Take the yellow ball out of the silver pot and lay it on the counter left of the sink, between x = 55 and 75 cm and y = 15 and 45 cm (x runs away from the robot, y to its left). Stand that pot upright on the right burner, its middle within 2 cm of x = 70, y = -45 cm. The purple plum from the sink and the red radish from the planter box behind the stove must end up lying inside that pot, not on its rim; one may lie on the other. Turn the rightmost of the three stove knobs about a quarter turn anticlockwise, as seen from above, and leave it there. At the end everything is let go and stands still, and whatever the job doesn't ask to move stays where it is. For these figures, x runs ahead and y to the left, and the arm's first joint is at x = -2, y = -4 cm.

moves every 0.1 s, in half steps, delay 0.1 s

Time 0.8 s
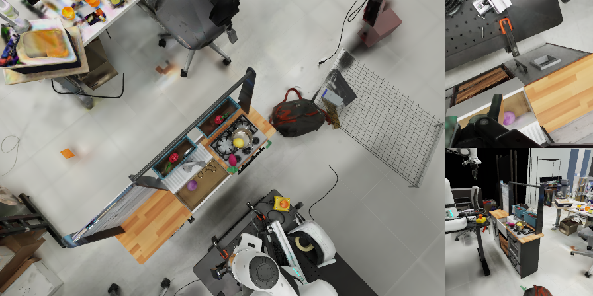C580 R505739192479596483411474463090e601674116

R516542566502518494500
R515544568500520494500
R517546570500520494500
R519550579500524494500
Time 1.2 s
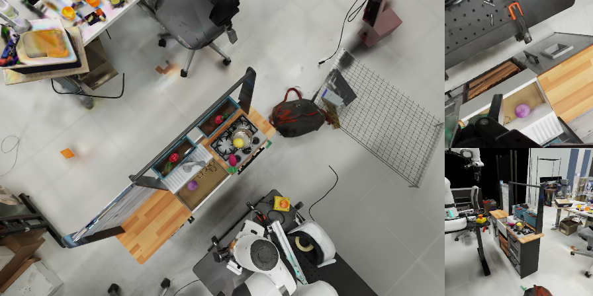C580 R507746202479597485408475471090e596671119

R516542566500520494500
R515544568500520494500
R516546572502522492500
R519550579502526492500
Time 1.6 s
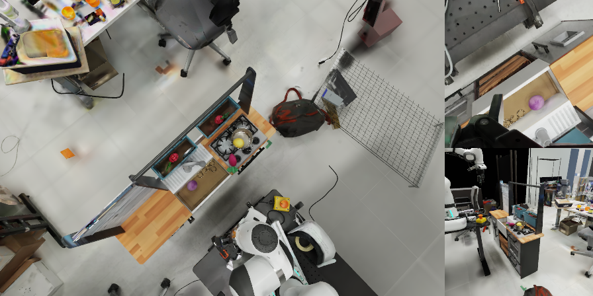C580 R509753212479597486405477480090e591668124

R516540566500520492500
R515542568500522492500
R516544574500522492500
R515546585500524492500
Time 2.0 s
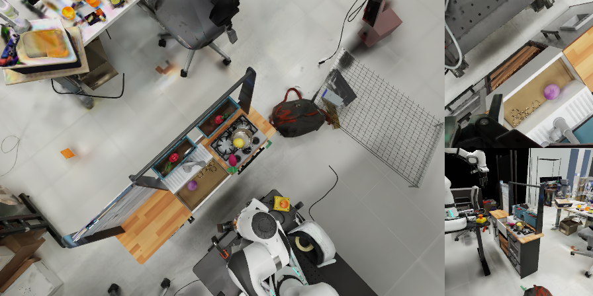C580 R511760221481598489403480489090e586666130

R513536571500520494500
R513538576498522493500
R512540580500522492500
R514544588500526492500
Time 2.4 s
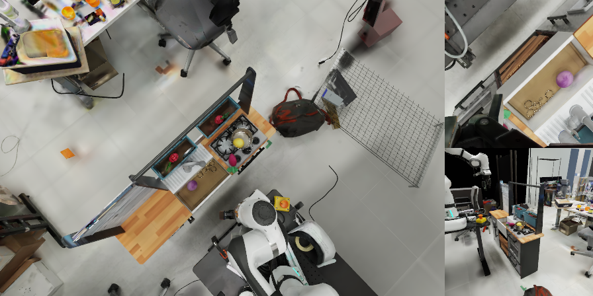C580 R513767230482598491402481499090e581664137

R512536573500520494500
R512538575498520493500
R512542580498522491500
R514546588500526492500
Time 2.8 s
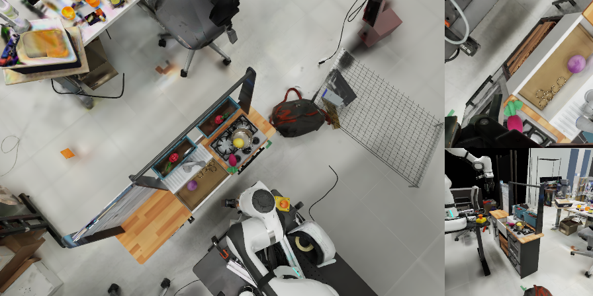C580 R515774240483598493402484508090e576663146

R512538575500520492500
R513542578498520491500
R512544582498522491500
R514548590500526492500
